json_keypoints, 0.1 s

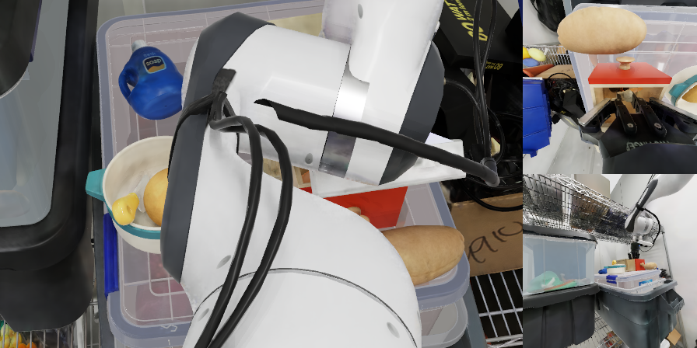R 695 -124 317, 26 3 -96, -11 99 1, 26. Camera 151 -11 1006, 61 -4 -79, -7 -100 0
{"arm": {"points": [663.0, -128.4, 433.0, 697.2, -147.0, 317.2, 692.2, -101.5, 317.5]}}

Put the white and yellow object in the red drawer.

{"arm": {"points": [663.6, -132.3, 434.3, 693.3, -159.5, 317.4, 686.7, -100.3, 317.1]}}
